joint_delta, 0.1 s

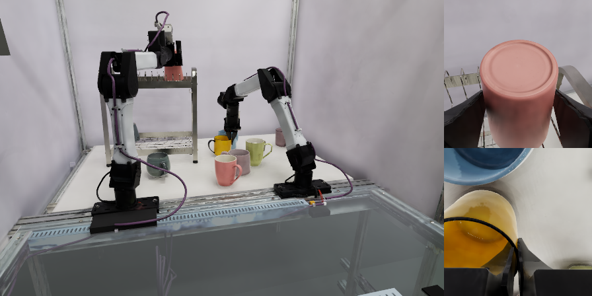R joints 21 123 102 -52 11 37, 434 -152 71, 34 -7 -94, -29 -96 -4, 3. L joints -23 92 94 6 -5 0, 484 113 456, 94 -31 14, -32 -95 0, 70. Camera -824 188 469, 92 -22 -31, -23 -97 0

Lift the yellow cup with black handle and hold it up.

R500500503499504502497 L496514544408496494460
